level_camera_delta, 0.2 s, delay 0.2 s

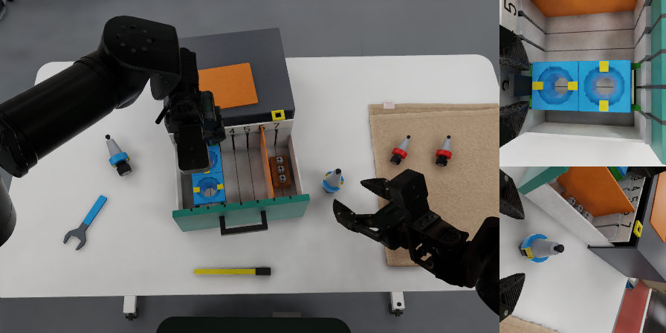R 197 775 269, -42 64 64, 83 0 55, 67. L -106 749 375, 1 100 9, -99 2 -13, 39. Camera 850, -1 92 39, 100 1 0

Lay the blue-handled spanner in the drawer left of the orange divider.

R500500500500500500499 L499463497500500500501
